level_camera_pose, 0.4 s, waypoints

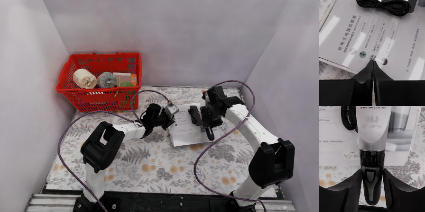R 266 722 438, -5 94 35, 99 0 13, 35. L 94 777 498, 80 39 45, 48 2 -88, 0. Camera 858, 2 79 62, 100 -2 0
R566680360495594535599500513035 L523694375580539545548502412000

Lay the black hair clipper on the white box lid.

R567685387495593537599500515000 L523696373580542543548501412000
